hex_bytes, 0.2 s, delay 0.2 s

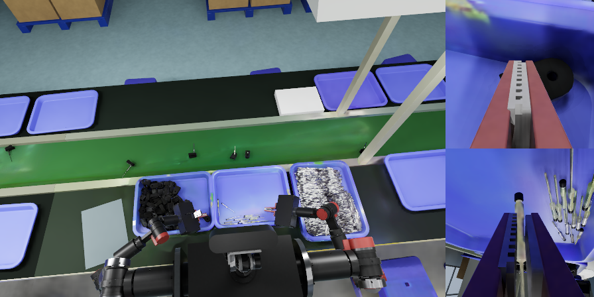R 186 1285 433, -66 69 30, -22 20 -95, 4. L -129 1317 417, 64 70 32, 34 12 -93, 0. Camera 1347, -2 85 52, 100 3 0

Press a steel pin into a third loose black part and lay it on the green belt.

800800800800800800FFF7ED8067ED800800800FFF
